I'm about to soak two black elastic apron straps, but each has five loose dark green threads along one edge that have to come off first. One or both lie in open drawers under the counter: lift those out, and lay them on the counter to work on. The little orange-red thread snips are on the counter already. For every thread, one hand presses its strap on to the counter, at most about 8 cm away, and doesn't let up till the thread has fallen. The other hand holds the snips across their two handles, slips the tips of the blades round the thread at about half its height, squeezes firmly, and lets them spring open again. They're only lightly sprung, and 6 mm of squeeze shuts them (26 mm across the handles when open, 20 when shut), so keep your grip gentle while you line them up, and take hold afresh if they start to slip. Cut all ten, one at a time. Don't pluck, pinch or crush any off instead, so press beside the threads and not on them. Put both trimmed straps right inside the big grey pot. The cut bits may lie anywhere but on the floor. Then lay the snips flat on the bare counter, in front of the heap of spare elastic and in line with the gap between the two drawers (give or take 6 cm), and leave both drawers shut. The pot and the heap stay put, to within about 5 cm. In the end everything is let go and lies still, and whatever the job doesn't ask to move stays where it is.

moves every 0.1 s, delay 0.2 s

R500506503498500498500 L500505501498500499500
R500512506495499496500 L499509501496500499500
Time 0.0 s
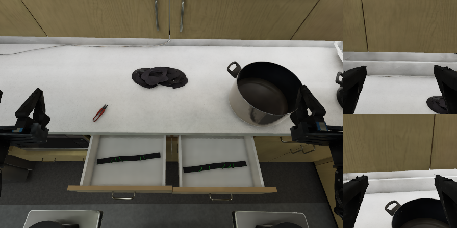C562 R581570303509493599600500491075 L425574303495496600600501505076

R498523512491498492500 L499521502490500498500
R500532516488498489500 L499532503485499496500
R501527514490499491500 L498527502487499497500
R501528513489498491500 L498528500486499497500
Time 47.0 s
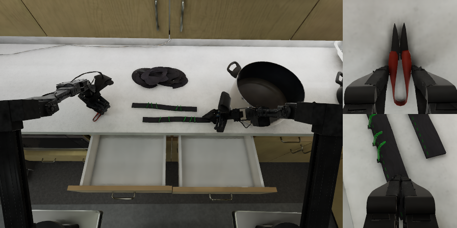C562 R542685343427564525533501594000 L417690351500600499589500454024

R483504497 L510480473500496499500
R484504498 L512480471501495499500
R489505498 L515484468501496499500
R492505499 L517488466501496498500
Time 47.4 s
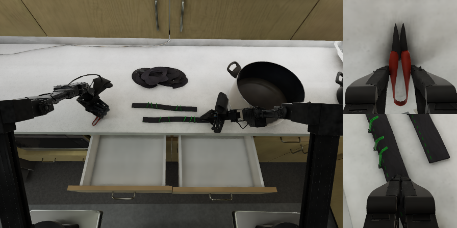C562 R539686342427564525534501594000 L419688342501600497591498458024

R494505499 L517490463501496498500
R495502500 L512491475501497499500
R495502500 L513491474501497499500
R495502500 L516492469501496499500
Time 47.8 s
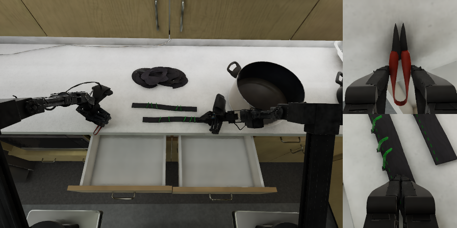C562 R538688342427564525534502594000 L423686330503600497592496462024

R495504499 L519493464501495499500
R495504499 L515494475501497499500
R496505497 L523494484500497499500
R497507496 L533495490500496498500
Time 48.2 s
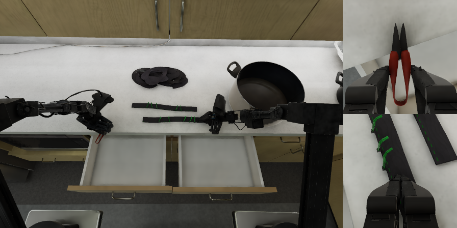C562 R538688342427564525534501594000 L428686320504600498594496466024

R497508494 L542495491500497498500
R497509494 L531495494
R497508495 L530495497500498499500
R497508496 L533496498500496499500
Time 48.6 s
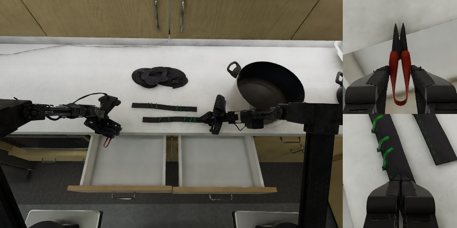C562 R538688342427563526533500594000 L440686318505600498595494470024

R496508495 L541496499500497499500
R496508495 L532496500
R496508495 L531497500500499499500
R496508495 L533499500500496499500
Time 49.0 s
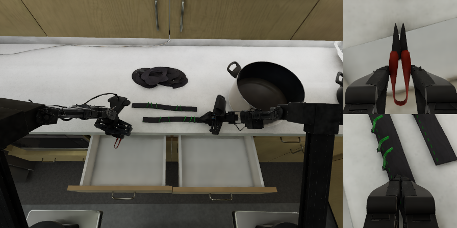C562 R538688342427563526533500594000 L451685317506600498596493474024

R496508495 L541499499499496499500
R496508495 L532501497
R496508495 L532501498499499499500
R496508495 L533502498499497499500
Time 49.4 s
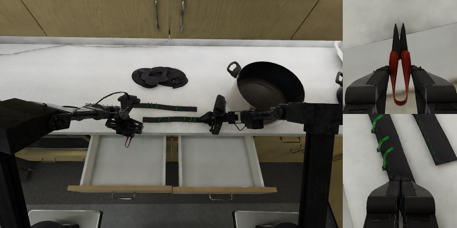C562 R538688342427563526533500594000 L463684318508600499597492478024

R496508495 L540502499499497499500
R496508495 L531502497
R496508495 L531502497499499500500
R496508495 L534502498499497499500
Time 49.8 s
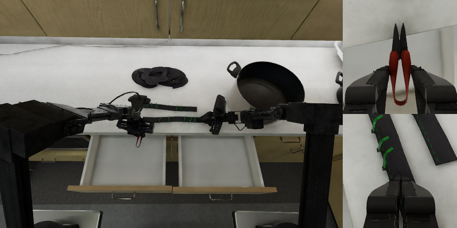C562 R538688342427563526533500594000 L474685318509600499598491482024

R496508495 L540501499499497499500
R496508495 L531501497
R496508495 L531501497499499500500
R496508495 L534501499499497499500
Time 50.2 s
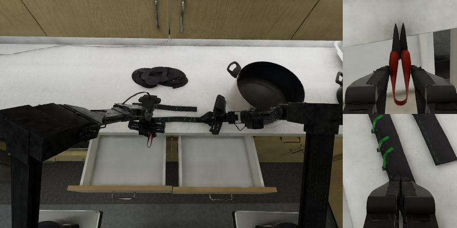C562 R538688342427563526533500594000 L486685318510599500598490486024

R496508495 L540501499499497499500
R496508495 L530501497
R496508495 L531501497499500500500
R496508495 L535501499499498500500
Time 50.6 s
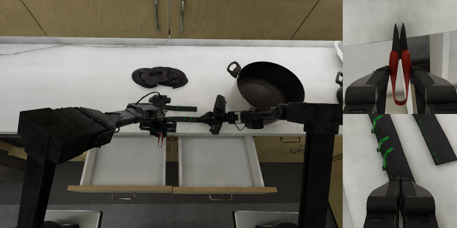C562 R538688342427563526533500594000 L495685318511599500599489490024

R496508495 L541501499499497499500
R496508495 L531500497
R496508495 L531499498499499500500
R497508495 L534499500499498500500
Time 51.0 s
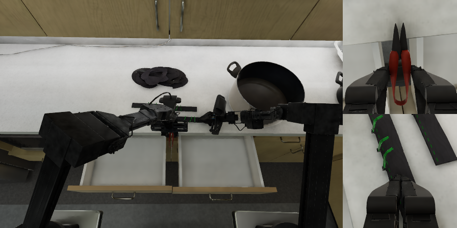C562 R538688342427563526533500594000 L509686318512599499599488494024

R496508495 L540499500500497499500
R496508495 L532499497
R496508495 L527499499
R496508495 L524499504500499500500
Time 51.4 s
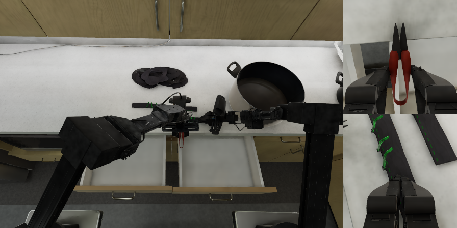C562 R538688342427563526533500594000 L520686318513599499599487498024

R496508495 L522499504
R496508495 L520498503500499500500
R496508495 L518497501
R496508495 L515497501
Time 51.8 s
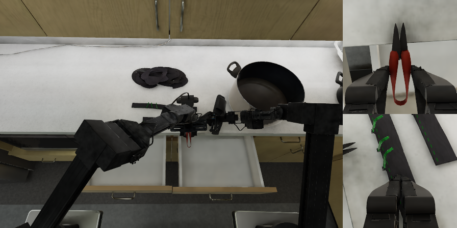C562 R538688342427563526533500594000 L526687320513599499599487500024

R497508495 L511497503
R496508495 L508497505
R496508495 L505496507
R497508495 L504496508
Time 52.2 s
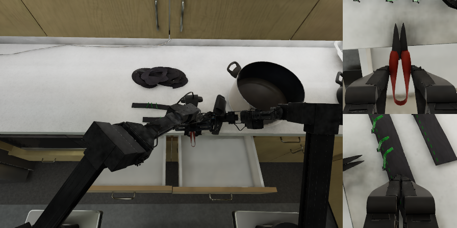C562 R538688342427563526533500594000 L530687321513599499599487501024

R497508495 L503496508
R497508495 L502496506
R496508495 L501496503
R497508495 L500496502
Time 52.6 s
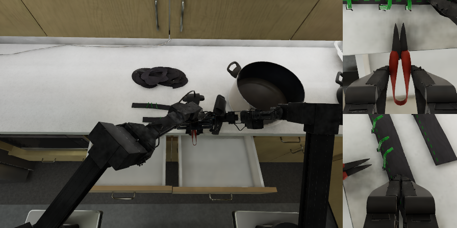C562 R538688342427563526533500594000 L532687322513599499599487500024

R496508495 L500496503
R497508495 L500496502
R497508495 L500496502
R497508495 L500496502
R497508495 L500497502
R497508495 L501497502
R497508495 L501497502
R497508495 L501497502
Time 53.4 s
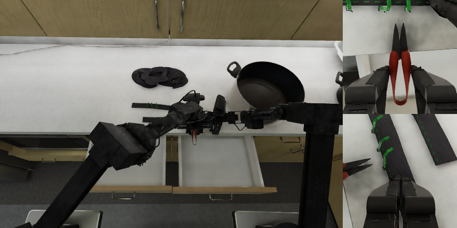C562 R538688342427563526533500594000 L532687323513599499599487500024

R497508495 L501497502
R497508495 L501498501
R497508495
R497508495
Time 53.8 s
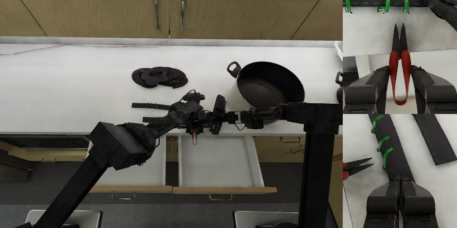C562 R538688342426563526533500594000 L532686323513599499599487500024

R497508495
R497508495 L502500502
R497508495 L504500504
R497508495 L506500505
R497508495 L502505501
R496508495 L500507498
R497508495 L499507498
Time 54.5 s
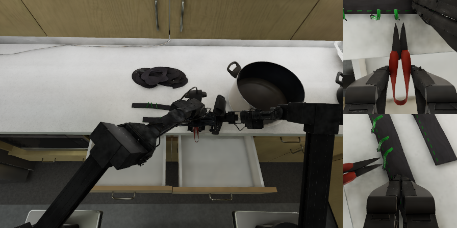C562 R538688342426563526533500594000 L534684325514599500599486500024

R497508495 L499508497
R497508495 L499508497
R497508495 L498507498
R497508495 L499505498
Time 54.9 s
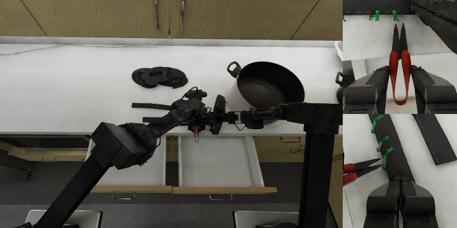C562 R538688342426563526534500594000 L534685325514599500599486500024

R497508495 L499503499
R497508495
R497508495
R497508495
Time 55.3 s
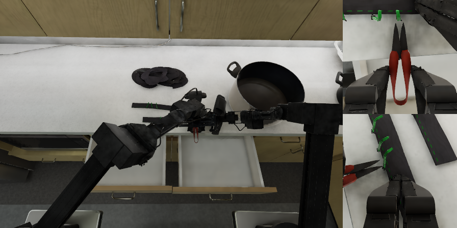C562 R538688342426563526534500594000 L534686325513599499599487500024

R497508495
R496508495
R497508495 L500500501
R497508495 L499501502501500500500
R497508495 L498502504501500501500
R497508495 L498502506502500502500
R497508495 L499501504
R497508495 L499500503
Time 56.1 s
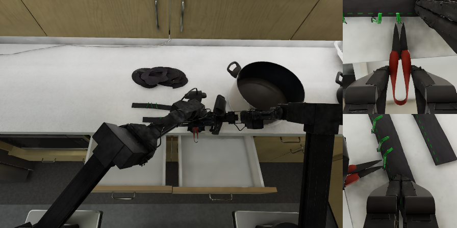C562 R538688342426563526534500594000 L534686326513599501599487500024

R497508495
R497508495
R497508495
R497508495
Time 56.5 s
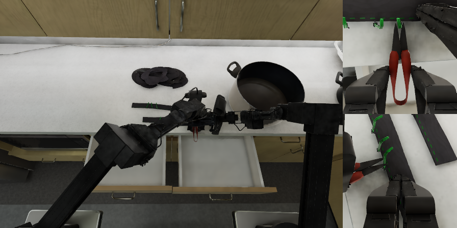C562 R538688342426563526534500594000 L533687326512599501599488500024

R497508495
R497508495
R497509495
R497508495
R497509495
R497509495
R497508495
R497508495
R497509495
R497509495
R497508495
R497508495
R497509494
R497509494
R497509495 L501500500500500500483
R497508495 L500500499500500500483
R497508495 L501500500500500500485
R497509495 L501501499500500500486
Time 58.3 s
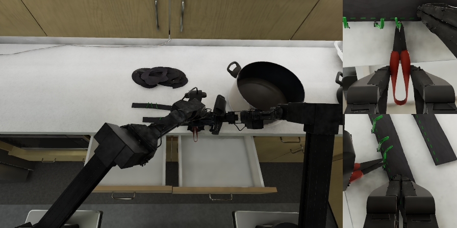C562 R538688342426563526534500594000 L533687326511599501599489500021

R497509495 L500500499500500500504
R497508495
R497508495 L500500500500500500491
R497509495 L499500500500500500489
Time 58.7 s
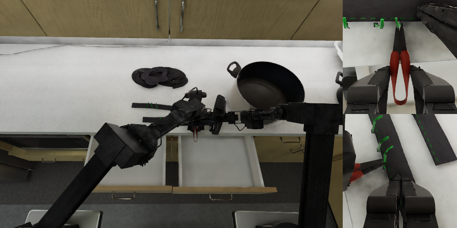C562 R538688342426563526534500594000 L533687327512599502599488500023

R497509495 L498500494499500499504
R497508495 L496499490498500498505
R497508495 L497495491498500497500
R497509494 L498487499
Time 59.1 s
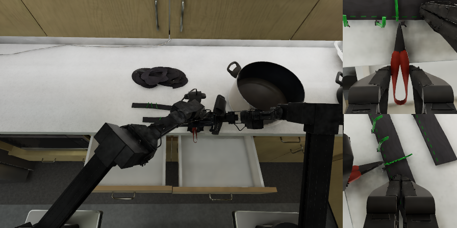C562 R538688342426563526534500594000 L532690324511599499599489501023

R497508495 L496486504
R497509495 L493487507
R497509495 L493488506
R497508495 L493489506
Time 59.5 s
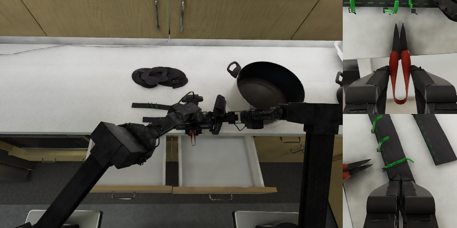C562 R538688342426563526534500594000 L530689323513599498599487501023

R497508495 L496489506
R497508495 L499488505
R497509494 L501488504
R497509494 L502488503
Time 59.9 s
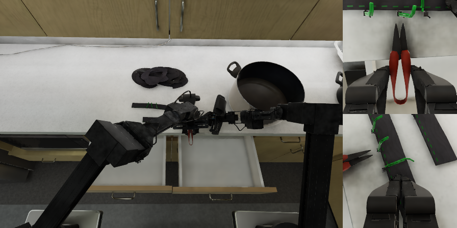C562 R538688342426563526534500594000 L528689323513599498599487501023

R497509495 L502489503
R497509495 L502489504
R497508495 L502491503
R497508495 L500496502
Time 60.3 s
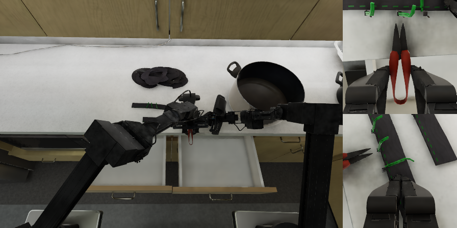C562 R538688342426563526534500594000 L528688324514599499599486501023

R497508495 L500498501
R497508495
R497509495
R497509495
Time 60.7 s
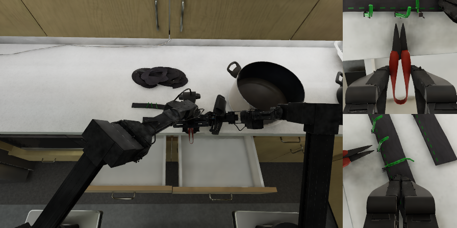C562 R538688342426563526534500594000 L528686324514599499599486501023

R497508495
R497508495
R497508495
R497508495 L500501501
R497509495 L501501503
R497508495 L501500505501500501500
R497508495 L501502505
R497508495 L501504505501500502500
R497508495 L500507504
R497509495 L498510502
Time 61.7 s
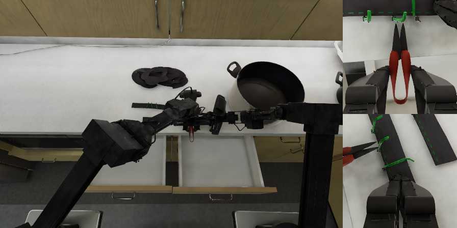C562 R538688342426563526534500594000 L529684326514599500599486499024

R497508495 L498513498
R497508495 L497514497
R497508495 L498513497
R497508495 L498513497
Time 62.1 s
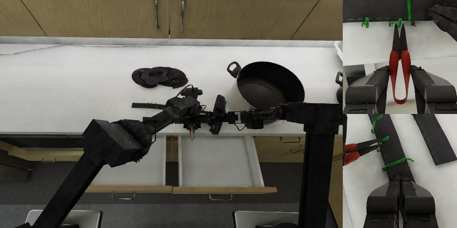C562 R538688342426563526534500594000 L529683327514599502599487499024

R497509495 L497512497
R497508495 L498510498
R497508495 L499506499
R497508495 L499503499
R497508495
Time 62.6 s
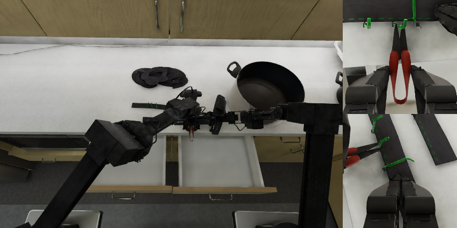C562 R538688342426563526534500594000 L529686327512599500599488500024

R497509494
R497509494
R497508495
R497508495 L500500500501500500483
R497508495 L500500500501500500483
R497508495 L500500499500500501485
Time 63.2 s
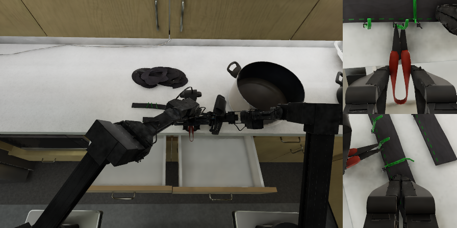C562 R538688342426563526534500594000 L529687327512599501599488500022

R497508495 L500499499500500501486
R497508495 L500499499500500500504
R497508495
R497508495 L500499500500500500491
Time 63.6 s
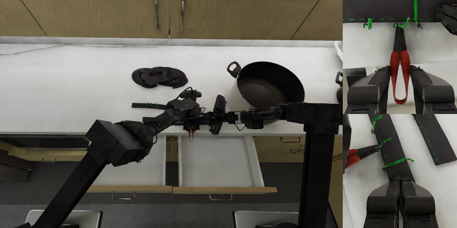C562 R538688342426563526534500594000 L528687327512599501599488500021

R497509494 L501499500500500500489
R497508495 L501499495499500499504
R497508495 L502497492499500498505
R497508495 L495496494
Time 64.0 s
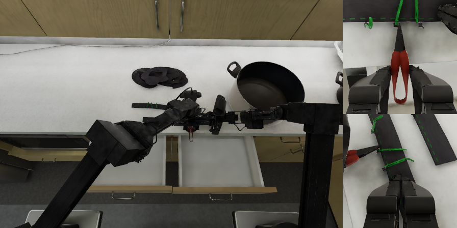C562 R538688342426563526534500594000 L528687326512599501599488500020

R497508495 L492492499
R497508495 L492490502
R497508495 L492490505
R497508495 L493490505
